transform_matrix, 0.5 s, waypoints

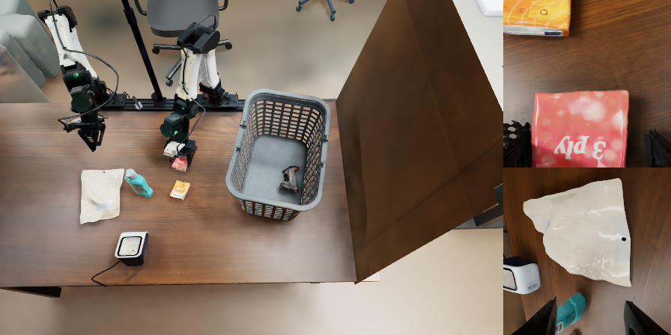R 288 -181 139, 66 1 -75, -75 -1 -66, 45. L 295 118 23, 54 -15 -83, -26 -96 0, 74. Camera 919 392 1192, -45 1 -89, 0 100 1
right matrix: 0.016 -0.751 0.660 0.288 -1.000 -0.013 0.009 -0.181 0.002 -0.660 -0.751 0.139; gripper: 0.045
left matrix: 0.798 -0.263 0.542 0.295 -0.217 -0.965 -0.149 0.118 0.562 0.001 -0.827 0.023; gripper: 0.074

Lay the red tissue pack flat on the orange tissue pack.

right matrix: 0.015 -0.751 0.660 0.288 -1.000 -0.013 0.008 -0.181 0.003 -0.660 -0.751 0.139; gripper: 0.046
left matrix: 0.801 -0.269 0.536 0.294 -0.230 -0.963 -0.139 0.121 0.553 -0.012 -0.833 0.018; gripper: 0.054
